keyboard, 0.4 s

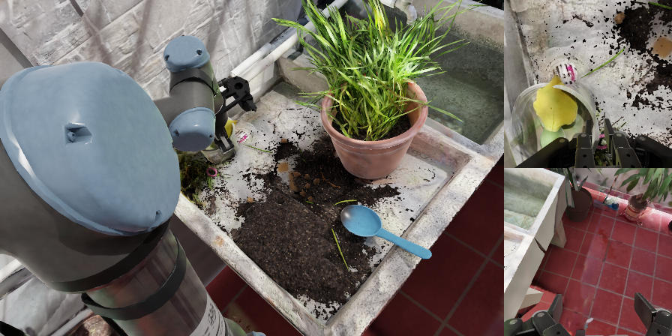R 459 340 94, 23 88 41, 89 -2 -45, 88. L -227 682 586, -8 99 14, 47 16 -87, 19. Camera 753, -18 79 59, 98 22 0

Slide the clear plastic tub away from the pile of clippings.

L> f1 x19
